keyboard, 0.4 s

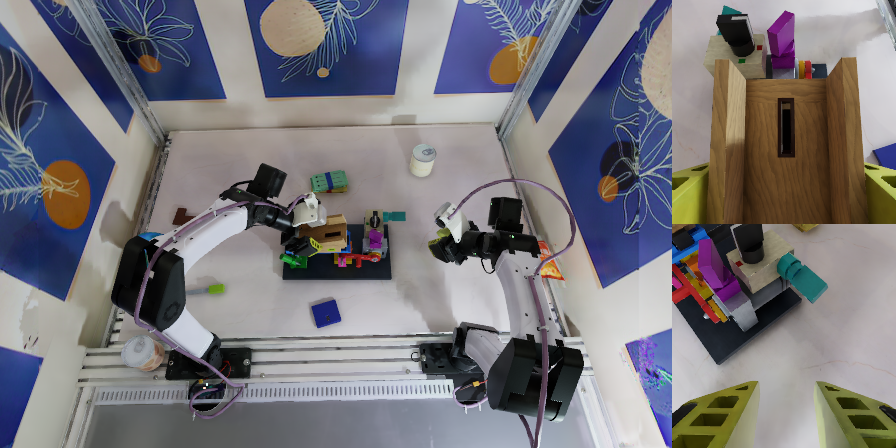R 231 804 425, -54 69 48, 67 0 75, 31. L -59 805 447, 75 66 1, 0 2 -100, 74. Camera 949, -2 86 51, 100 2 0

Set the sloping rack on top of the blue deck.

L> f8 s2 k1 j3 x40
